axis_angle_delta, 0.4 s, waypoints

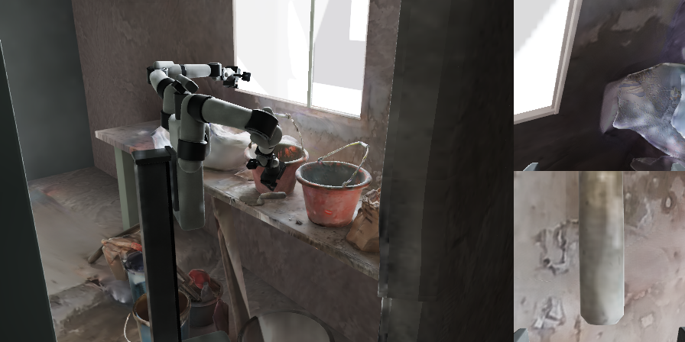R 348 -1 145, 32 44 -84, 68 51 53, 59. L 414 615 463, 65 60 -47, -33 -33 -88, 53. Camera -366 -1569 827, 35 87 -34, 93 -38 0

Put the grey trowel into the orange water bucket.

right position: 1.3 5.0 -7.8; rotation: 0.53 -0.29 0.80 1.5; gripper: 6.1
left position: 0.0 0.0 0.0; rotation: 0.89 -0.42 0.20 0.1; gripper: 5.4
